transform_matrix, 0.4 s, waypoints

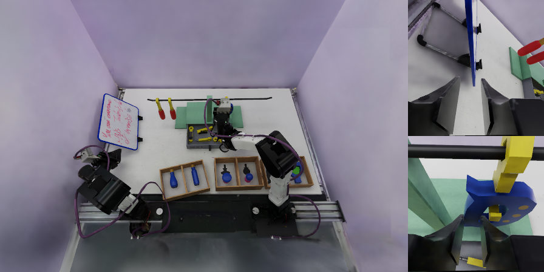R 471 -72 134, 98 2 -20, 1 -100 -1, 22. L 264 443 102, 99 4 -13, 12 -76 64, 30. Camera -165 7 950, 52 1 -86, 0 -100 -1
right matrix: 0.202 0.015 0.979 0.471 -0.008 -1.000 0.016 -0.072 0.979 -0.011 -0.202 0.134; gripper: 0.022
left matrix: 0.069 0.115 0.991 0.264 0.652 -0.757 0.042 0.443 0.755 0.643 -0.128 0.102; gripper: 0.030

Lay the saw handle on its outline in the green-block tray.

right matrix: 0.201 0.015 0.979 0.462 -0.003 -1.000 0.016 -0.073 0.979 -0.006 -0.201 0.133; gripper: 0.000
left matrix: 0.069 0.113 0.991 0.266 0.650 -0.759 0.041 0.445 0.757 0.642 -0.126 0.103
